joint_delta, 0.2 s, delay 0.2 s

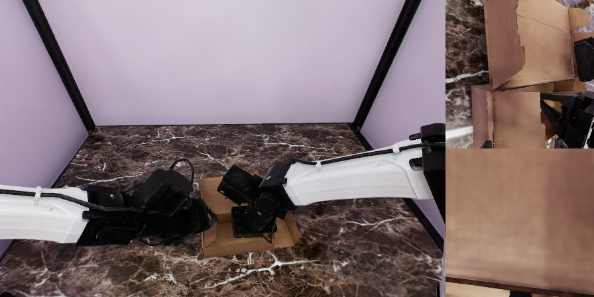R joints 63 114 76 -37 7 51, 237 -54 16, 24 15 -96, 13 -98 -12, 0. L joints -61 90 50 -8 -7 -71, 213 50 93, 42 -53 -73, 7 -79 61, 49. Camera -87 1 580, 76 0 -65, 0 -100 -1

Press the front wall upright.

R501507497505501500500 L500509508466482502501
